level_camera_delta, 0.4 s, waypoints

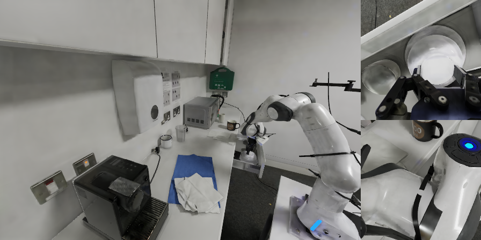R 631 725 1043, 0 100 2, -77 1 -64, 67. Camera 606, 0 36 93, 100 0 0

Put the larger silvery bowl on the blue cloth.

R490346494498561501461
